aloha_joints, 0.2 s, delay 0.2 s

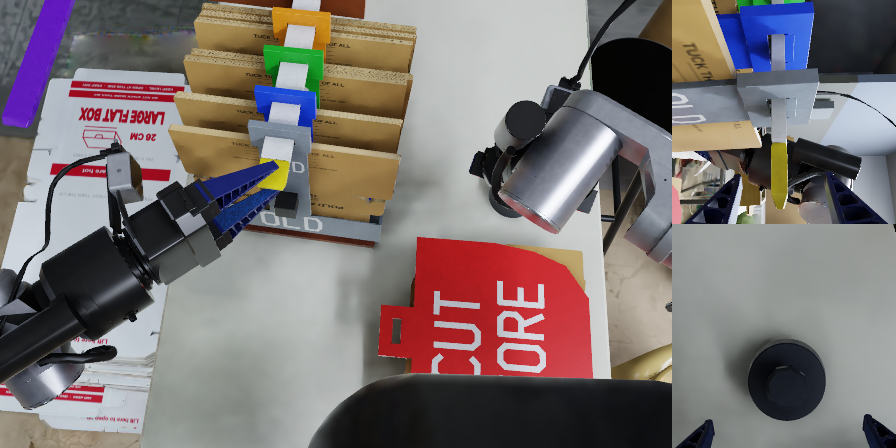R joints -60 -43 56 -85 -43 77 -16, 492 -200 83, 40 -13 -91, -33 -94 -1, 84. L joints -9 66 -33 -113 14 -23 -36, 401 113 279, 63 -77 0, 0 0 100, 49. Camera 121 38 891, 36 1 -93, 3 -100 0
[-0.151, 1.158, -0.568, -1.964, 0.248, -0.398, -0.632, 0.47, -1.043, -0.752, 0.978, -1.489, -0.757, 1.342, -0.278, 0.81]

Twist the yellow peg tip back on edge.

[-0.169, 1.155, -0.577, -1.951, 0.246, -0.397, -0.640, 0.48, -1.043, -0.752, 0.978, -1.489, -0.757, 1.342, -0.278, 0.82]
